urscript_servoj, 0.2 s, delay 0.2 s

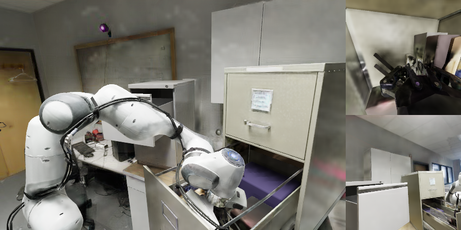R joints -4 9 -49 -125 26 120 -45, 356 -356 198, 12 29 -95, 38 87 31, 32. Camera -150 -576 768, 80 55 -25, 56 -83 -4
servoj([-0.0623, 0.1651, -0.8614, -2.1899, 0.4552, 2.0901, -0.7782])
rq_move(161)

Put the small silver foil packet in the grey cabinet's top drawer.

servoj([-0.0894, 0.2247, -0.8423, -2.1615, 0.5153, 2.0818, -0.8357])
rq_move(172)
